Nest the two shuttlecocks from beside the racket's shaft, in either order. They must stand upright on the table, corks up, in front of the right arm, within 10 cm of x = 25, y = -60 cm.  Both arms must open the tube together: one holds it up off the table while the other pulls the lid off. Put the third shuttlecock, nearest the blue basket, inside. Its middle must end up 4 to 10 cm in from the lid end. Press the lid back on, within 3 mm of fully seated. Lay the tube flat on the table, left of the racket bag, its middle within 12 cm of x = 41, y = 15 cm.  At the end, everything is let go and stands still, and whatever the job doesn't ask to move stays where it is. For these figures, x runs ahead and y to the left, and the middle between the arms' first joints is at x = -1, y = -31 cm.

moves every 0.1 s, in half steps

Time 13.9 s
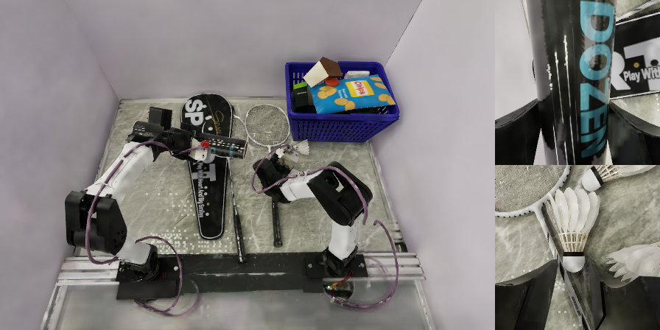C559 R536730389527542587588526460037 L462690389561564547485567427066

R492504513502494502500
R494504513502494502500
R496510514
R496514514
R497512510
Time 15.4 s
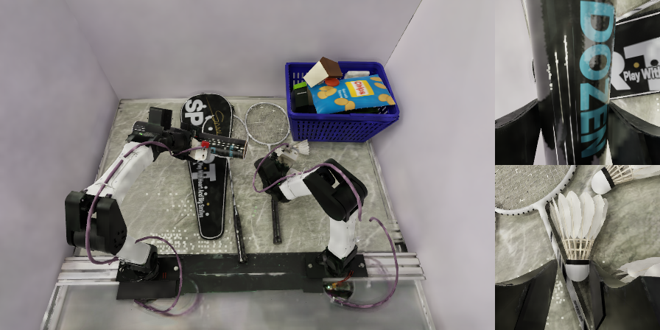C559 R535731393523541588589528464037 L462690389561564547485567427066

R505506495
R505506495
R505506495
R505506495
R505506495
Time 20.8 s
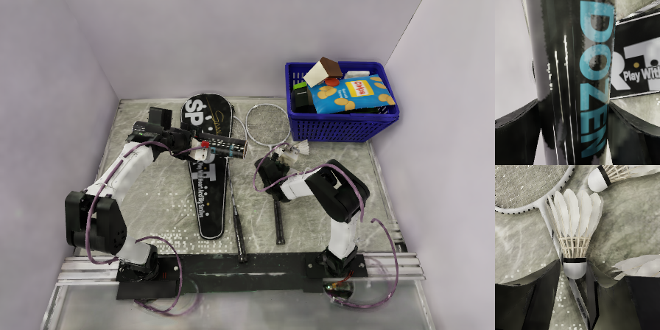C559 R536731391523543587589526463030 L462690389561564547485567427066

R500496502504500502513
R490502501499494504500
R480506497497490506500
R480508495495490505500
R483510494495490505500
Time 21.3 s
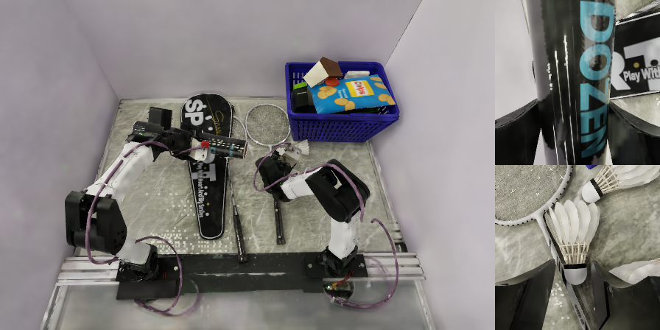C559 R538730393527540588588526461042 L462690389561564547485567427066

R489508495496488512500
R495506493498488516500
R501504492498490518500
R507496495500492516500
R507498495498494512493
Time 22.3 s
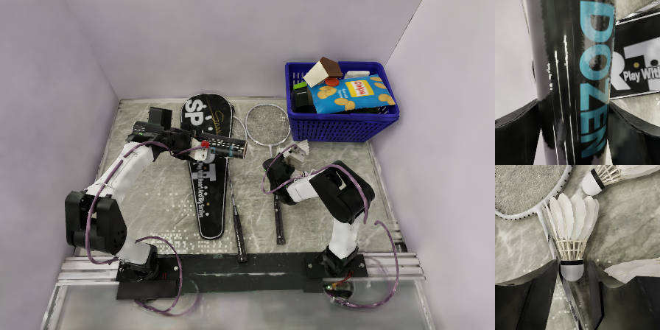C559 R538731392518542589587535466036 L462690389561564547485567427066

R499498496
R501498496
R502498496
R504500499
hold
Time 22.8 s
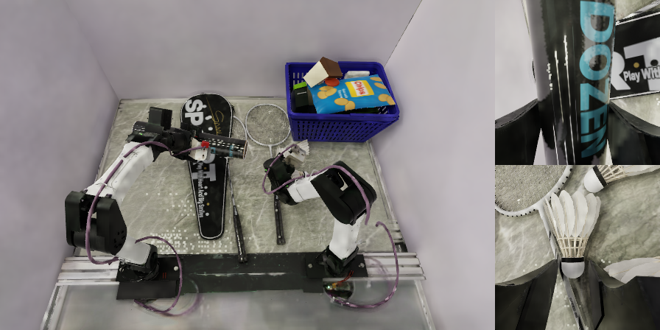C559 R538731391516544588588535467036 L462690389561564547485567427066

hold
hold
hold
R502498500502502500465
R502498500502502500465
R502498500502502500479
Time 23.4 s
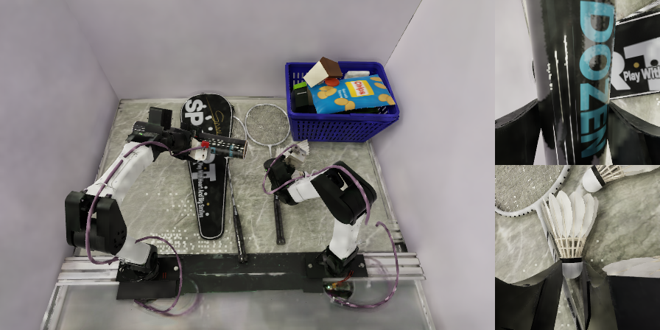C559 R538731391517544588588535466020 L462690389561564547485567427066

R500498502502502500481
R500498502502502500481
R500498502502502500481
hold
hold
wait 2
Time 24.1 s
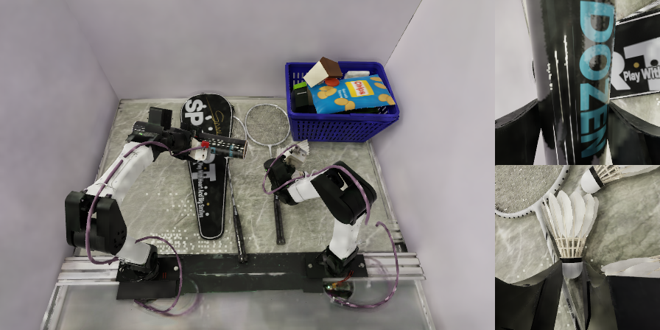C559 R539731391517544588587535466020 L462690389561564547485567427066

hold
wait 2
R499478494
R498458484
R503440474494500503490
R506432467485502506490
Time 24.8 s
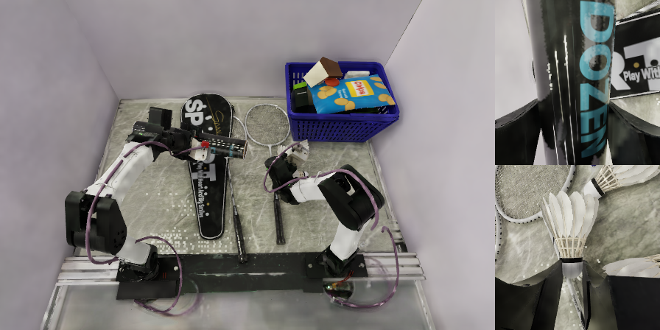C559 R539724390518543589586537465020 L462690389561564547485567427066

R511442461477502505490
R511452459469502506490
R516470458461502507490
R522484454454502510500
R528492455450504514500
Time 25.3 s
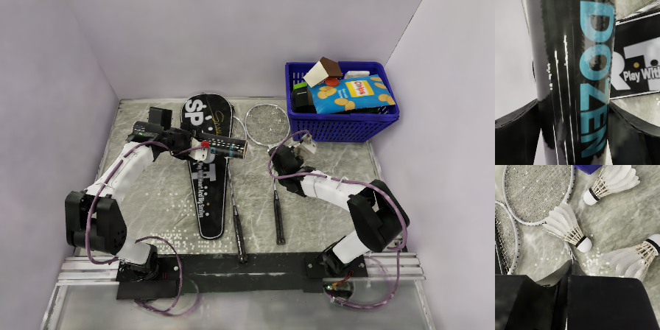C559 R542712386518554582582539457000 L462690389561564547485567427066

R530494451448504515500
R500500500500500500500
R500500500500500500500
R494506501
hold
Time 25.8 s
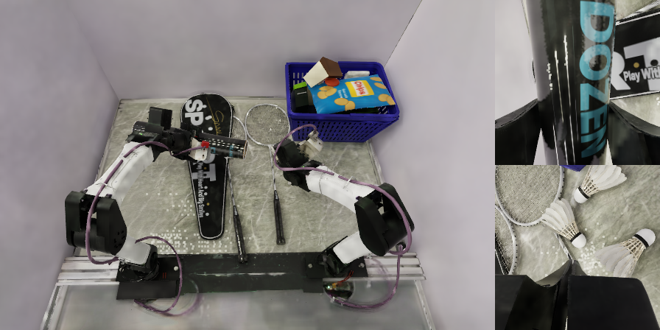C559 R544711385518559578579539452000 L462690389561564547485567427066

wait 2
R502484498494500501540
R504466499492502503540
R517474496478508517540
R529490492464514530540
R543514481448520542540
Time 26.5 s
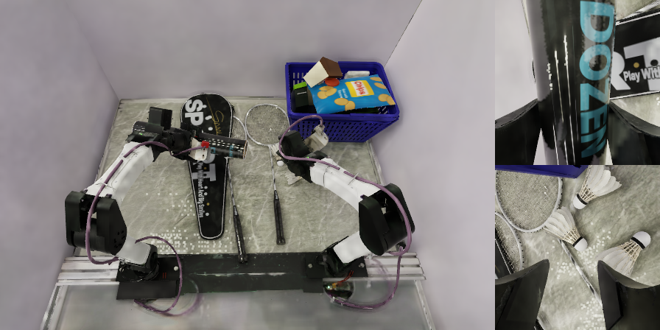C559 R547706387519564575575540447057 L462690389561564547485567427066

R540530469437520548527
R531540462431518554506
R524550457426518557500
R520548452426518559500
R518542452428518561500
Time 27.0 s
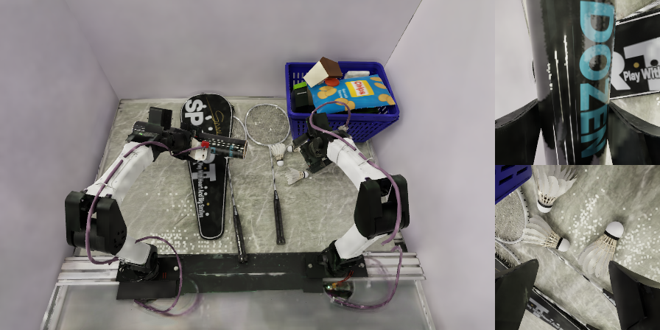C559 R560711387507590543549535420083 L462690389561564547485567427066

R514534451429518564500
R514526453431520566500
R510524453431520564500
R508522455434520562500
R495532463449512550500
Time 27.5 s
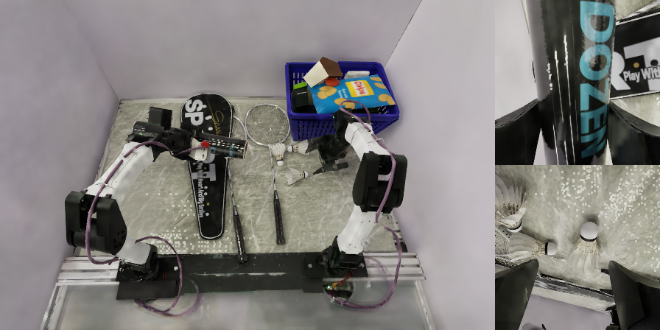C559 R570718385482598511525515404083 L462690389561564547485567427066

R482540469463506540500
R473526474476498527500
R471508478485496520500
R476496481490496517500
R480492481492496515500
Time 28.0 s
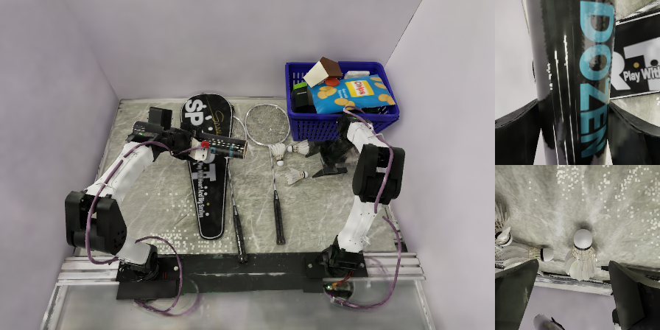C559 R570723384473596502520508402083 L462690389561564547485567427066

R480492481492496513500
R482494482492496513500
R484494484493496511500
R489498489493498507500
R493500493
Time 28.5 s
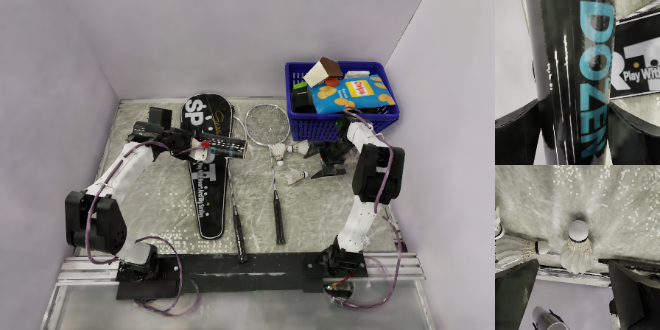C559 R567722382468595499522506403083 L462690389561564547485567427066

hold
hold
hold
hold
hold
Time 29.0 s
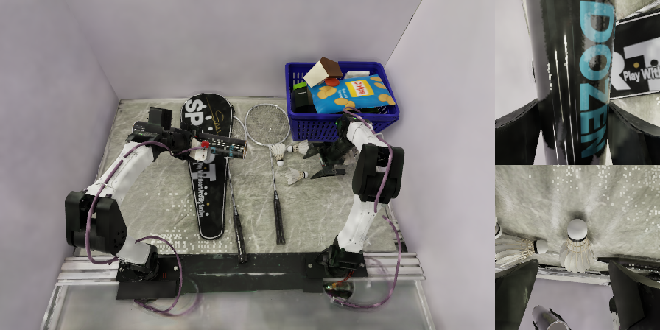C559 R567722382468595498522506403083 L462690389561564547485567427066

hold
hold
R498514500502498498460
R494526499502496498460
R490538499502494498465
R487548492501494496491
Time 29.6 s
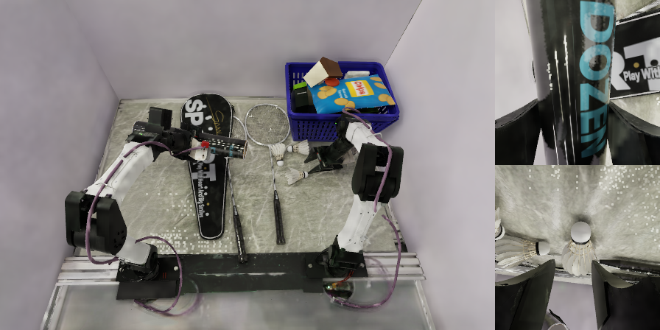C559 R566724383468595499523507403040 L462690389561564547485567427066

R487552488500494498495
R489548491501494496500
R495542495
R497534496
R499532494
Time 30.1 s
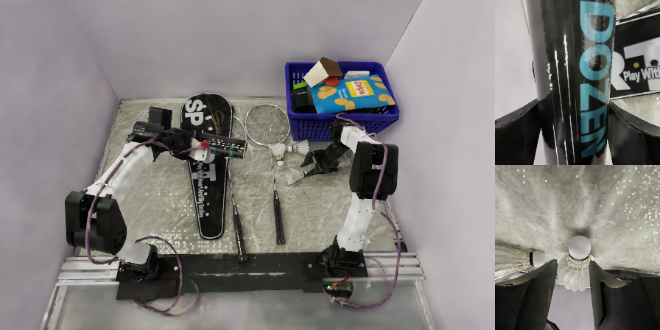C559 R564729382468595499525507403037 L462690389561564547485567427066

R499530490
R499534490
R498536488
R497534490
R499528490
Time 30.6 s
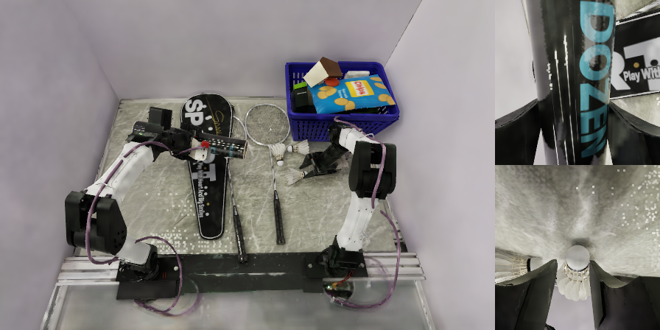C559 R564733382468595499526508404037 L462690389561564547485567427066

R501520492
R501516490
R502516488
R502516488
R502516488
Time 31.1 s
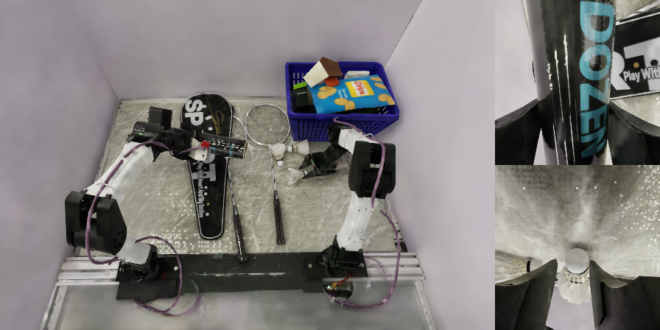C559 R564734382468595499526508404037 L462690389561564547485567427066

R501512490
R501506494
hold
hold
hold
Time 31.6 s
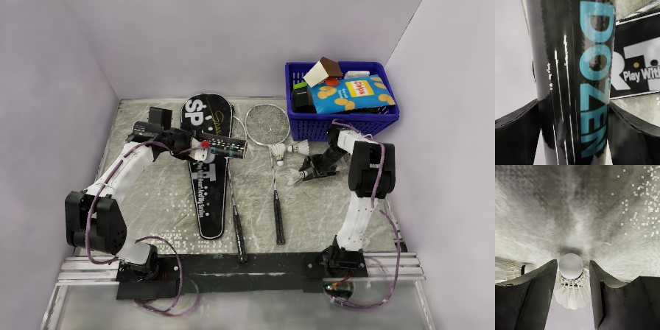C559 R564735381469595498526507404037 L462690389561564547485567427066

hold
hold
R500498500500502500463
R500498500500502500463
R500498500500500500478
R500498500500500500480
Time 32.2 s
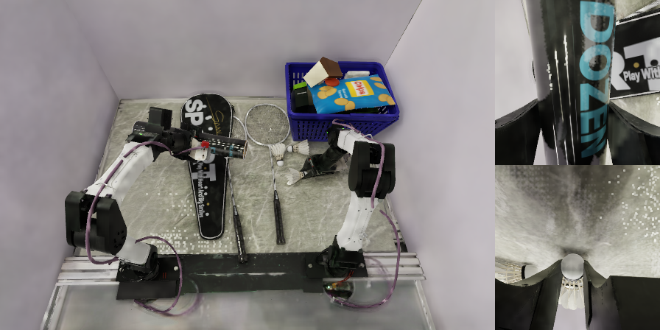C559 R564735381470595498526507404022 L462690389561564547485567427066

R500498500500500500480
R500498500500500500480
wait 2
R501476496
R501452490
R506430485512496483490
R512408483525490465490
R518416488539486447490
R524438487542484437490
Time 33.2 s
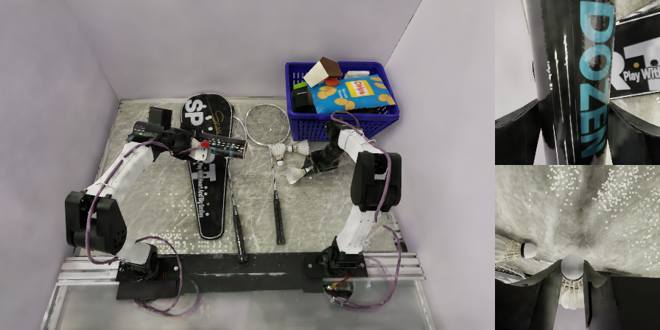C559 R563723378483598508533513407022 L462690389561564547485567427066

R534468490541486429490
R542484499544488425490
R547480512550488424490
R548470520554488422490
R549462526558488423490
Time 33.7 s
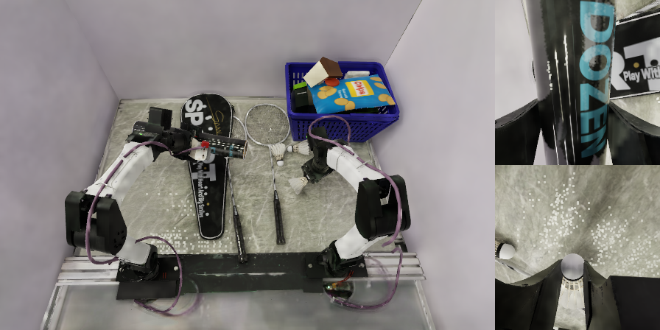C559 R566721371521593530552515416022 L462690389561564547485567427066

R551458529561488421490
R551456527561488421490
R549450526561488419490
R547442528563486419490
R549444524561488417490
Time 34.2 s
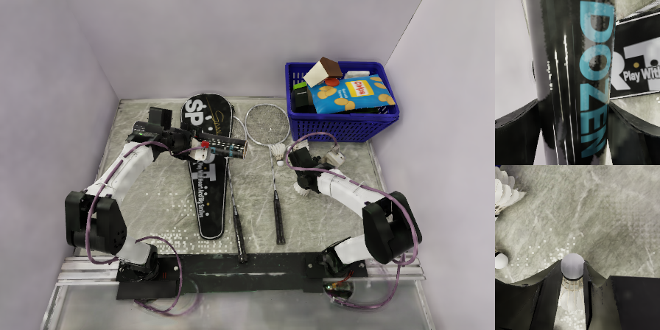C559 R570718371548563561570515430022 L462690389561564547485567427066

R548448520554492428490
R542450518544498437490
R534450516537500448490
R524450515536498454490
R518456514533500464490
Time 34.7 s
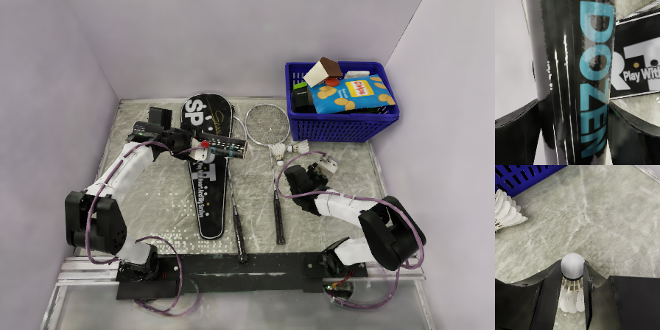C559 R575716371558532575579503438022 L462690389561564547485567427066

R512462516530500472490
R508468517529502478490
R506478513525502479490
R507494511520504484490
R503504510519504492490
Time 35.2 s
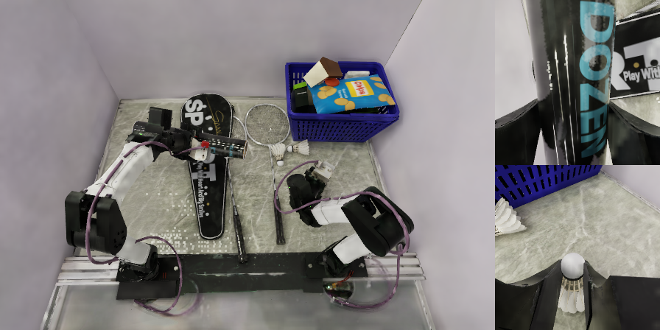C559 R576716372559515579580498440022 L462690389561564547485567427066

R503502508514504498490
R501502504508502499490
hold
hold
hold
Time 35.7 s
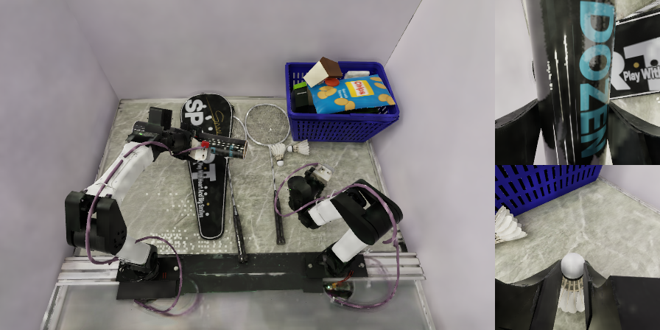C559 R577716373561511579579501439022 L462690389561564547485567427066

R500502502500500498520
R500502502500500498520
R500502502498500498518
R500496502
R500494502
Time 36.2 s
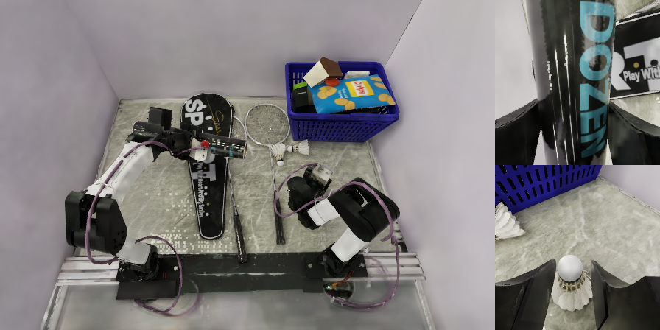C559 R577718373561511579579499439040 L462690389561564547485567427066

R500494502
R500494502
R500472502
R500450502
R478430513495484505540
R455426524487470508540
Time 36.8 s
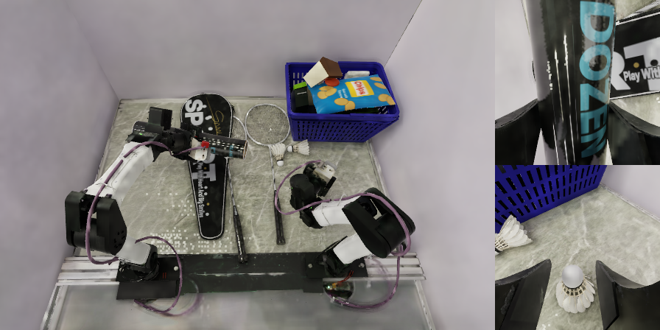C559 R576709373558511581581504441065 L462690389561564547485567427066

R427452535473450509532
R413484537461436507506
R403524536453426504500
R399542535453422506500
R395554535454420510500
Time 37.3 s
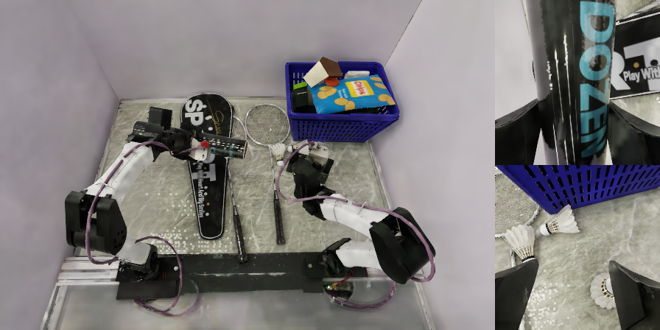C559 R560705381524529593597502474084 L462690389561564547485567427066

R386558538458420515500
R385572544462422515500
R387580546468426516500
R416570544480446516500
R438548546494464515500
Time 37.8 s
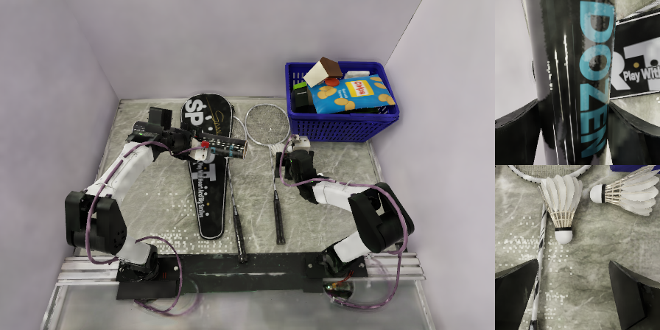C559 R546723386487555583599506512084 L462690389561564547485567427066

R458508541506480513500
R469478540513490512500
R477464537517494510500
R484462534515498510500
R488470529513498508500
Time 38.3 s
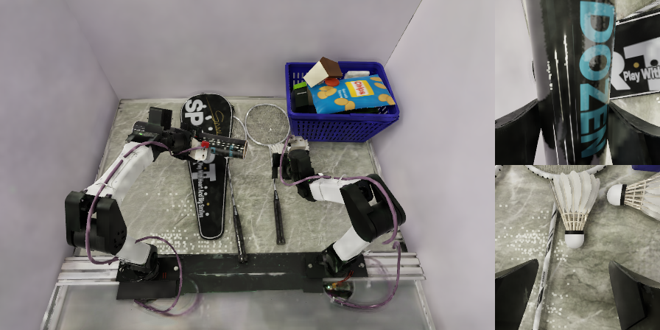C559 R542725388480554582598509518084 L462690389561564547485567427066

R491474525509500507500
R493478523509500505500
R496486516506500503500
R499498506
hold
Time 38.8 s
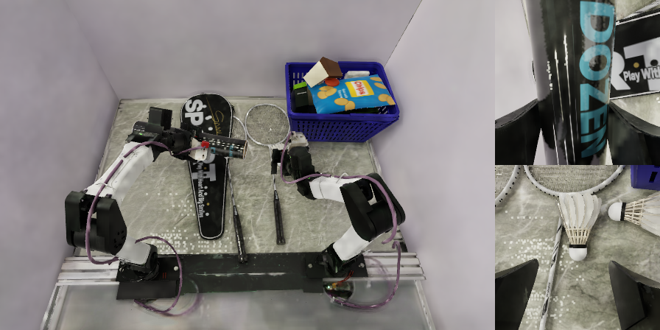C559 R541722391479549584598511518084 L462690389561564547485567427066

R500504498
hold
hold
hold
R501512504498500500460
R501522510500500500460
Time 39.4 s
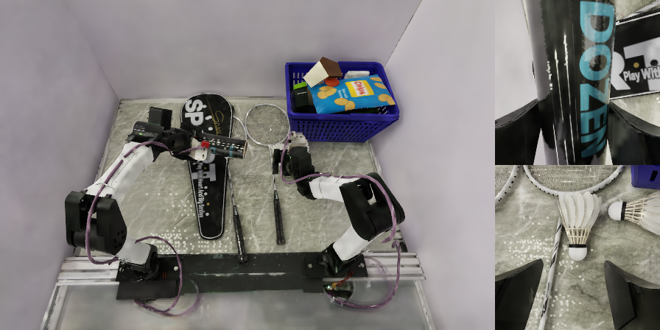C559 R541723391479550584598511518072 L462690389561564547485567427066

R500530518500500500465
R499530522502500500491
R497522524504500502495
R495512524
R493506521506500503500
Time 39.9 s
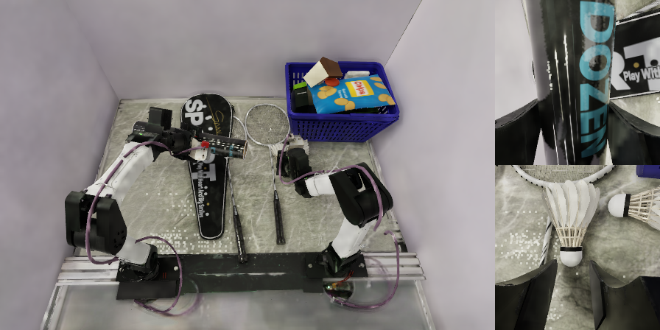C559 R542730394480552583598510518037 L462690389561564547485567427066

R494500515
R494500513
R496502514
R496508514
R496512514
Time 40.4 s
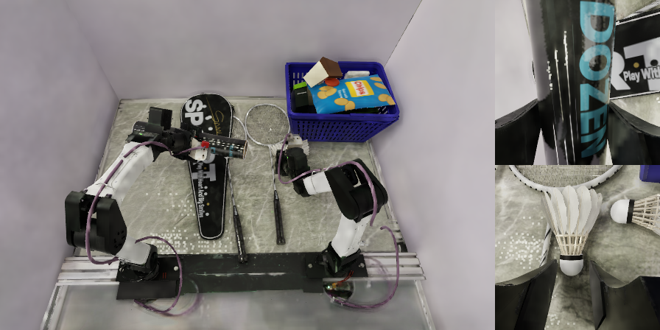C559 R541732396479550584598511518037 L462690389561564547485567427066

R498508512
R499506506
R502506500
R502506496
R502506496
R502506496
R502506496
R502506496
R501506496
R501506496
R501506496
R501506496
R501506496
R501506496
R502506496
R502506496
R502506496
R501506496
R502506496
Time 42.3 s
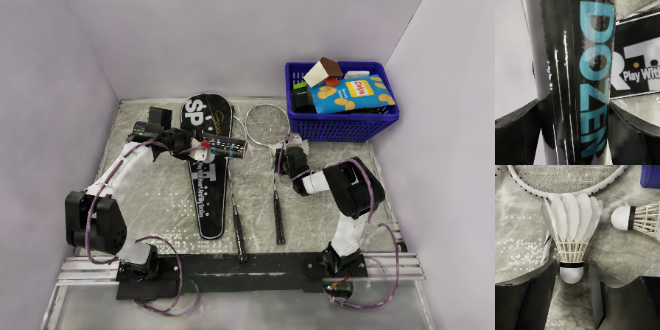C559 R540732398479549585598511518037 L462690389561564547485567427066

R502506496
R502506496
R501506496
R501506496
R502506496
R501506496
R501506496
R502506496498500500463
R501506496498500500463
R501504496498500500478
R501504496498500500481
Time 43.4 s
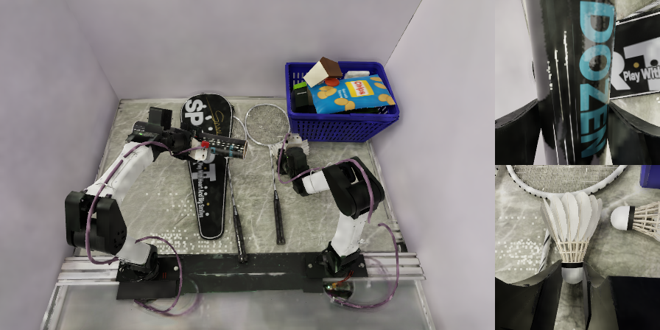C559 R540732398479549585598511518021 L462690389561564547485567427066

R501504496498500500481
R501504496498500500481
R501504496
R501504496
R502480488
R503458480
R514418466487510510490
R523380459481520522490
R528362467475534539490
R531362480469544551490
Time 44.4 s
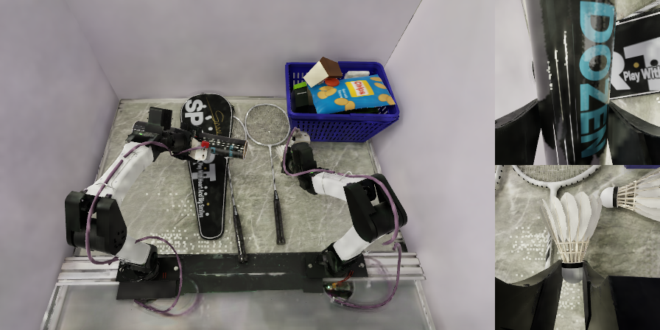C559 R545721390482559579598520508021 L462690389561564547485567427066

R534382486463550556490
R535402476454552559490
R532408468452552560490
R528400467454552563490
R528396467456552563490
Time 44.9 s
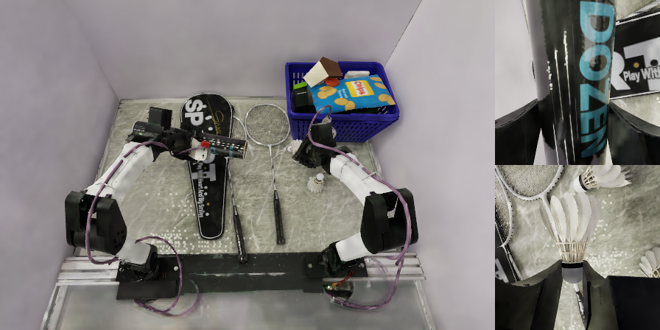C559 R553709387486575564586542470021 L462690389561564547485567427066

R526398467458552563490
R524406467458550561490
R522414467458550561490
R520424468458550561490
R520436468456550561490
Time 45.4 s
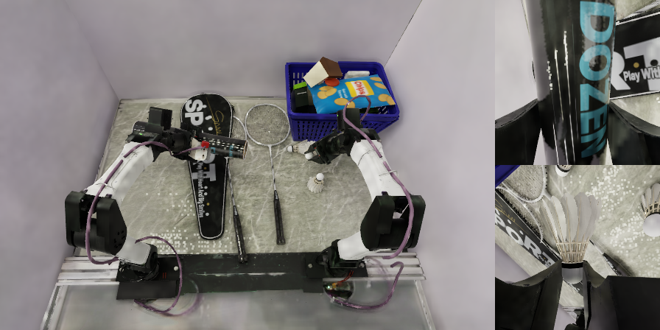C559 R562696380476586544548550428021 L462690389561564547485567427066

R520448470456550561490
R520452472456548561490
R519454474458548561490
R521456477460548559490
R521460478460548559490
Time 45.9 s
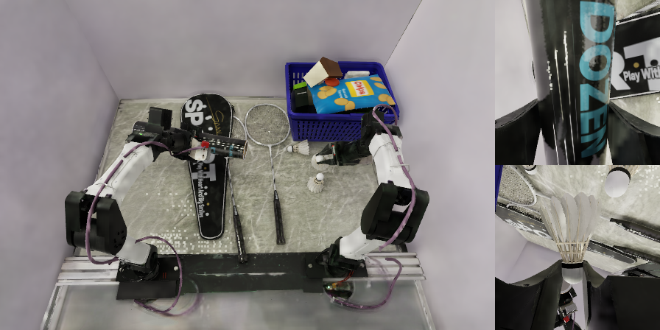C559 R569694374458587526505531405021 L462690389561564547485567427066

R521460478460550559490
R520462482462548558490
R520464482463548556490
R509490489474534543490
R501516494484522530490
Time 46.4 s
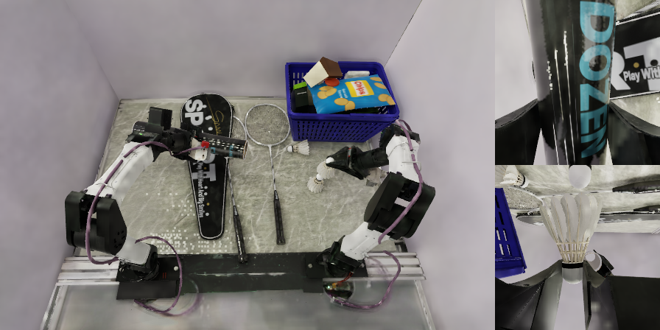C559 R576694370441578520472503404021 L462690389561564547485567427066

R490516499493512519490
R491502505502506512490
R498486516509504505490
R498480516512504504490
R498482512510502503490
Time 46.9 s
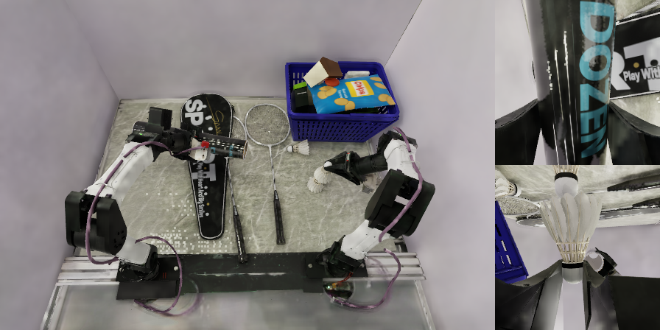C559 R575698369437576518469497405021 L462690389561564547485567427066

R498482512510502503490
R499484510508502503490
R499486508506502501490
R499488504
R500490502
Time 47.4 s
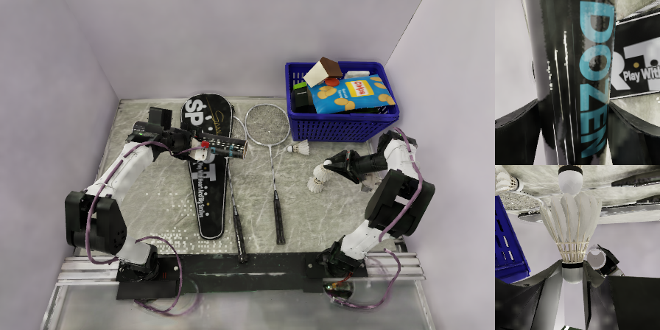C559 R575697370436574520468498405021 L462690389561564547485567427066

R500490502
R500492500
R502494500
hold
hold
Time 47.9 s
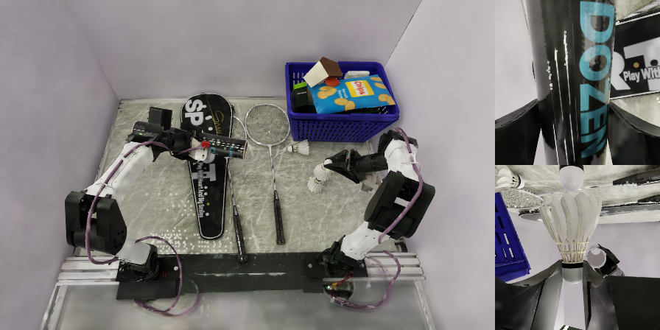C559 R574696370436574521468499405021 L462690389561564547485567427066

hold
R499512506496498501490
R499528510489500505490
R499548510489500505490
R499570508487500504490
R498578504492498503490
R494580497492498503490
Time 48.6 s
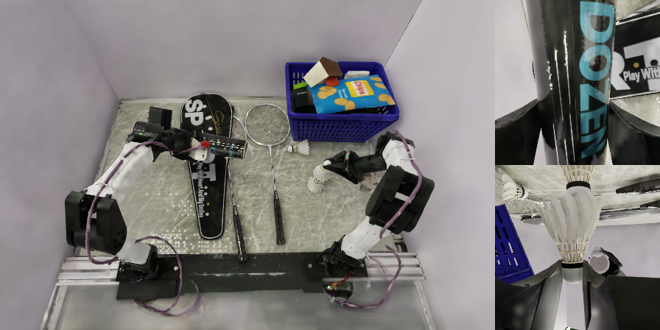C559 R575702372436574520467497406021 L462690389561564547485567427066

R495566495492498503490
R495558495494498503490
R493552495494498503490
R493552491494498503490
R491546491492498503490
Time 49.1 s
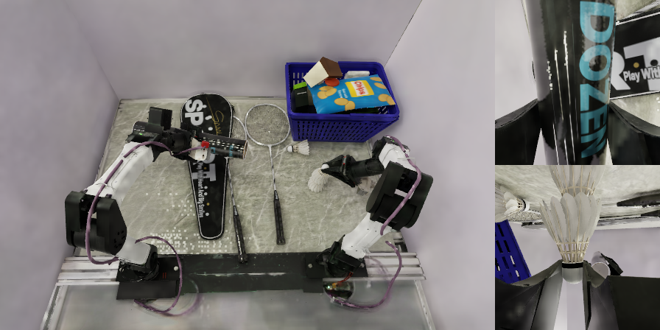C559 R576708372436574520467497406021 L462690389561564547485567427066

R491542491492498503490
R491542491492498503490
R491546489492498503490
R490548487491498505490
R490542487491498505490
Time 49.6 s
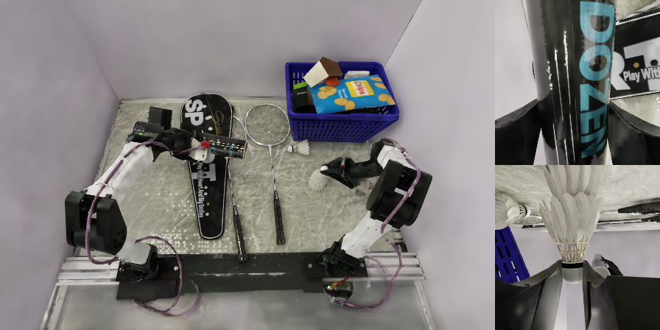C559 R576712373436574521467498406021 L462690389561564547485567427066

R490536487491498505490
R492528487492498503490
R490526487492498503490
R490526487489498505490
R490526485489498505490
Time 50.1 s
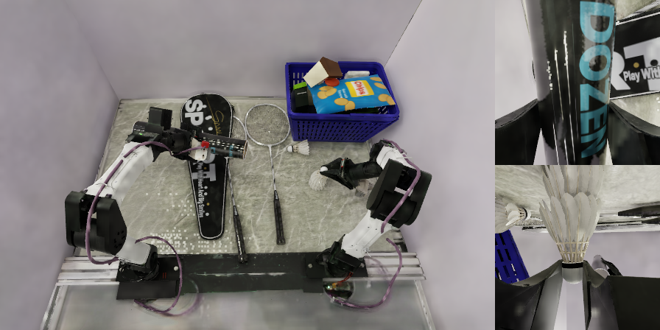C559 R576713373436574520467498406021 L462690389561564547485567427066

R490522487491498505490
R493514491494498501490
R497508494
R498504498
R500504498
